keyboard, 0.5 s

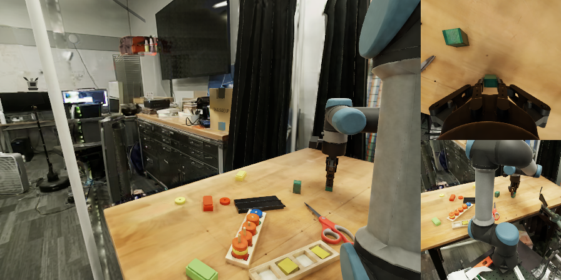R 440 355 738, 1 100 0, 51 -1 86, 30. Camera 393, -1 24 97, 100 3 0

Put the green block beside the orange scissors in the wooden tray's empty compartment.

> a1 r25 s1 x30
